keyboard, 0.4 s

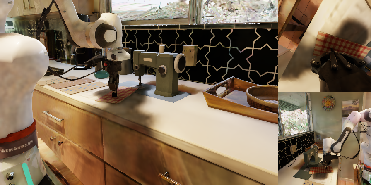R -113 277 869, 0 100 4, 9 -4 99, 0. Camera 293, 0 29 96, 100 0 0

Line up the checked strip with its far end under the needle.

> a32 w24 e7 x1
